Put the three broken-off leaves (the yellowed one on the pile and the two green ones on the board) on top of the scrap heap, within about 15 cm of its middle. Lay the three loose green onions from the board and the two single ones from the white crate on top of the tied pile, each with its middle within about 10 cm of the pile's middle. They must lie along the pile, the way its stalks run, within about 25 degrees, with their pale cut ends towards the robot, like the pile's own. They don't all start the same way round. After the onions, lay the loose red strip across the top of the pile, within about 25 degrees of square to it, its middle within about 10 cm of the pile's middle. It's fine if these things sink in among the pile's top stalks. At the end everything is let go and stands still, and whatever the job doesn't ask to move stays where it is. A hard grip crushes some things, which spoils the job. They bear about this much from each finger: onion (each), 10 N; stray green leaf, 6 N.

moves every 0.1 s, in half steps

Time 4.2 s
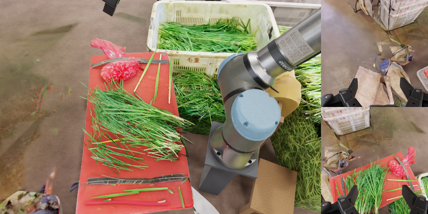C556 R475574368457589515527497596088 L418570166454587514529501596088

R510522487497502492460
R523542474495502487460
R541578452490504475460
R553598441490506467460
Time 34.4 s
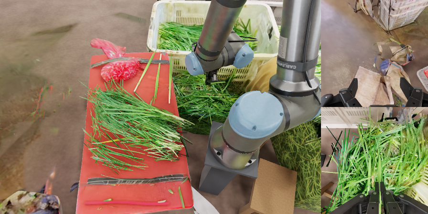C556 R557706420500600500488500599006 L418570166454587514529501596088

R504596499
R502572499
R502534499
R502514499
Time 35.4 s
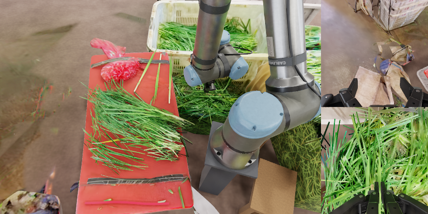C556 R557718420500600500488500599013 L418570166454587514529501596088

R500500500500500500518
R500500500500500500506
hold
hold
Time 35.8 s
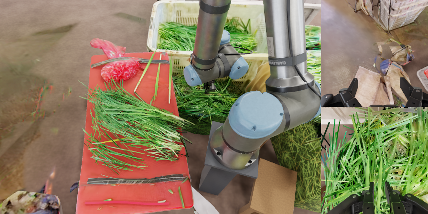C556 R557717420500600500488500599025 L418570166454587514529501596088

R499472498
R499444498
R496394498
R496368498
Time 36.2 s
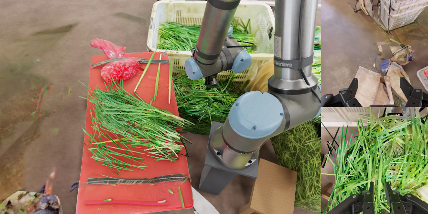C556 R557706419500600500488500599025 L418570166454587514529501596088

R493344498
R493342495
R479344483
R468348472501498502500
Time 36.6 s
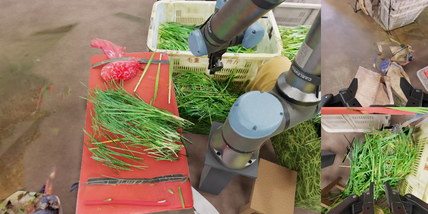C556 R555677417500600500488500599025 L418570166454587514529501596088

R441370447501496504500
R422388429502496506500
R402426407501496507500
R394450397501494507500
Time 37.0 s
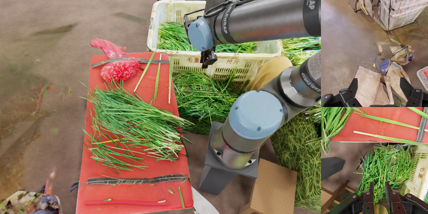C556 R541659403497600500485499599025 L418570166454587514529501596088

R389478391501494507500
R387488388502494506500
R387496388502494506500
R387498388501494507500
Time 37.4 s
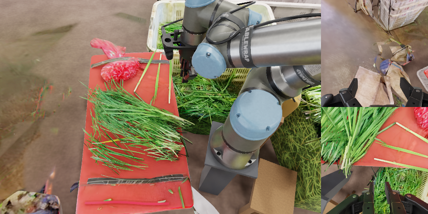C556 R522657386493600501482498598025 L418570166454587514529501596088

R388498389501494507500
R388498389501494507500
R388496389501494507500
R388496389501494507500
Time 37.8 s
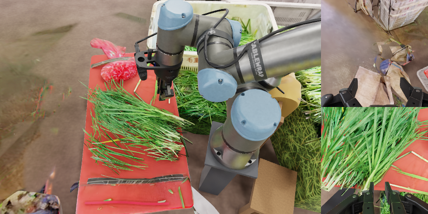C556 R499656363488599501478496597025 L418570166454587514529501596088

R390498388499494506500
R387496388499494506500
R396504396501494504500
R404510407502494506500
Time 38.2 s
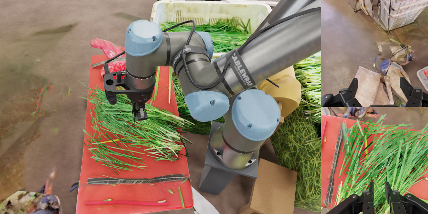C556 R482656345485599501475496597025 L418570166454587514529501596088

R430544430501496504500
R445570446
R475578474
R489564489
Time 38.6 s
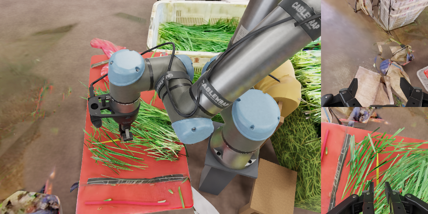C556 R471667335483599501473495596025 L418570166454587514529501596088

R500534500
R500514500
hold
hold
R496516498
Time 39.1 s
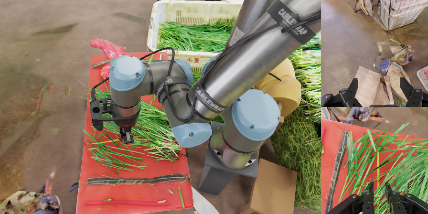C556 R471671335483599501473495596025 L418570166454587514529501596088

R493532498
R496530498
R499514498
hold
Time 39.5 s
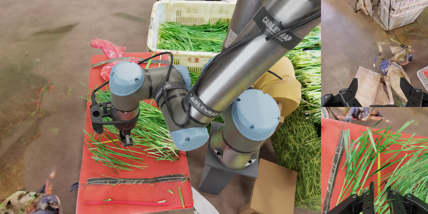C556 R470675335483599501473495596025 L418570166454587514529501596088

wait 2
R500502500
hold
R500504500
hold
R500504500
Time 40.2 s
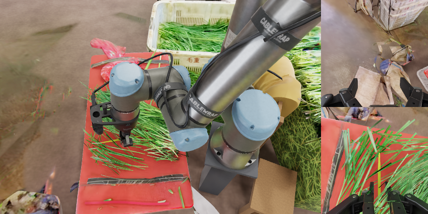C556 R470675334483599501473495596025 L418570166454587514529501596088

hold
R500504500
hold
hold
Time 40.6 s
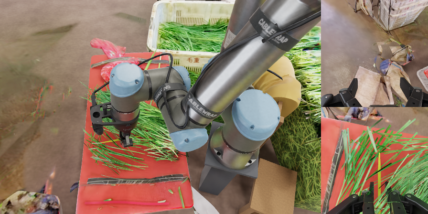C556 R470676334483599501473495596025 L418570166454587514529501596088

R501502502
R501504502
R500504500
R500500500
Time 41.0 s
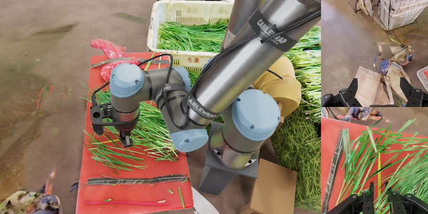C556 R470676334483599501473495596025 L418570166454587514529501596088

R500500500
hold
hold
hold
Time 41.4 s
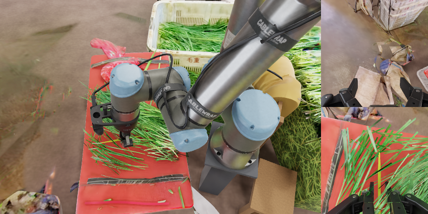C556 R470676334483599501473495596025 L418570166454587514529501596088

R500498500500500500475
R499498498500500500475
R497498500500500500476
R502494499500500500488
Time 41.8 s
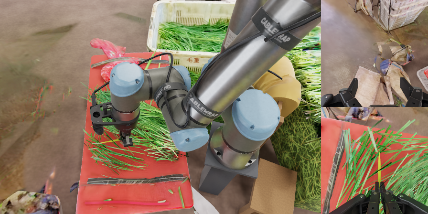C556 R470675334483599501473495596005 L418570166454587514529501596088

R500498500500500500495
R502494499500500500495
R500500500500500500495
hold
